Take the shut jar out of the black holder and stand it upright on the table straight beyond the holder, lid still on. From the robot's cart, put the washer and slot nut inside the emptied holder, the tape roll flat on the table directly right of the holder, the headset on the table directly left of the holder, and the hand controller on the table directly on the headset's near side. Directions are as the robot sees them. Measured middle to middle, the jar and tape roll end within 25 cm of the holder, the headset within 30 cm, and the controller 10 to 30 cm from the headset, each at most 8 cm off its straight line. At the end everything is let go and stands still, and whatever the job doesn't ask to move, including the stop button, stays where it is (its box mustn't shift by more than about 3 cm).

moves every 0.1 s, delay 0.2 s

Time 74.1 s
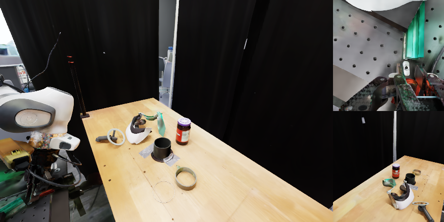C527 R394618314476587456413501549024e397451301

R498504496
R498503496
R499503497
R499503497
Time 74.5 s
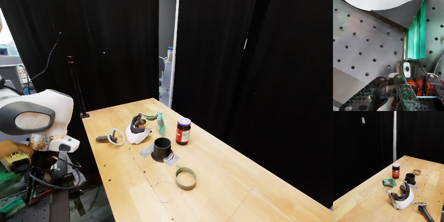C527 R394619313476587456413502550024e397452303

R499503497
R499502497
R499503497
R499503497
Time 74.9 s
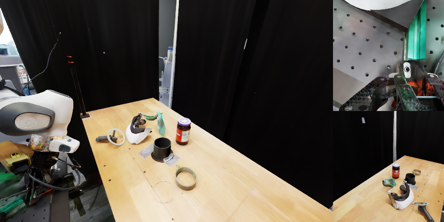C527 R394619313476587456413502550024e397452303

R499503497
R499503497
R499503497
R499503497
R499503497
R499503497
R499503497
R499503497
R499503497
R499503497
R499503497
R499503497
R499503497
R499503497
R499503497501498501476
R499503497501498501476
R499503496501498501479
R499501496501498501490
R499501495501498501491
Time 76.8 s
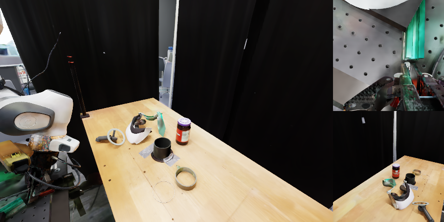C527 R394619314477587456413501549010e397452303

R499501495501498501491
R499500495501498501491
R499500495
R499500495
R499500496
R499500496
R502492500
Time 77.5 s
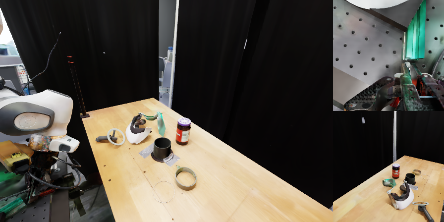C527 R394619314477587456413501548010e397452303

R504483505
R509466514
R513449521
R513453519
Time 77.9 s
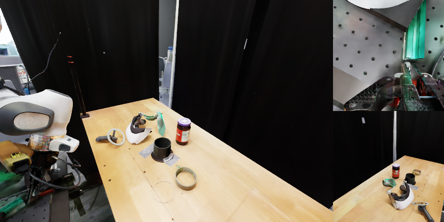C527 R394619314476587457412500548010e397452301

R513464513
R511477504
R509487497
R508491495497500499491
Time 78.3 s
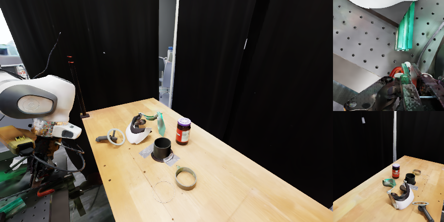C527 R395609320476588459412498548010e393448291

R508493494497500499491
R507493497
R506494500
R503496502
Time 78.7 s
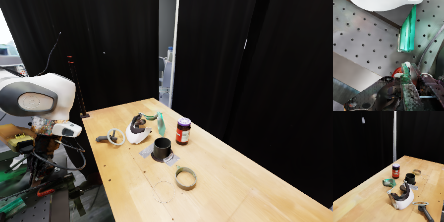C527 R396608319476587457412499547010e393448289

R501497502
R500499502
hold
hold
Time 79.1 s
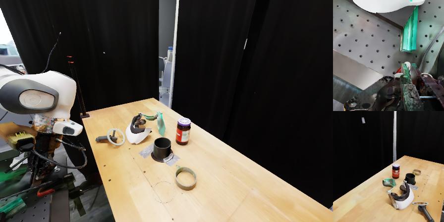C527 R397606319477587457412500548010e392448287

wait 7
R510495509501498500491
R520488518503496500491
R529482526505494499491
R525484521504495500491
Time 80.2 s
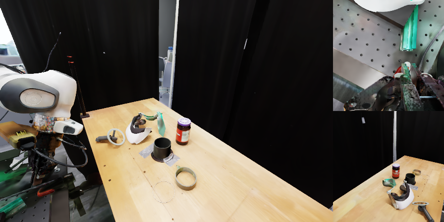C527 R399605321478588457412500547010e392448286

R528483520505495500491
R531483520506494501491
R537482523507492500491
R529485518506494501491
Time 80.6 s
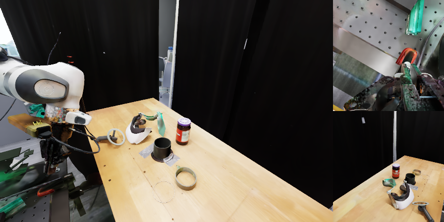C527 R407601328481589460410500543010e393448286

R531486518506493500491
R533488518506492500491
R539488521507491500491
R531491516505493501491
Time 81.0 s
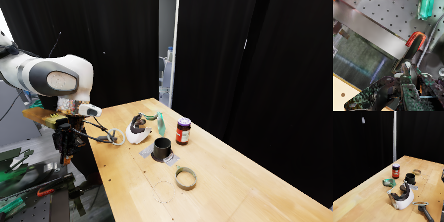C527 R415598333483591463408499538010e394448285

R534494516505493501491
R537498516505492500491
R542500519506491500491
R534502516505493500491
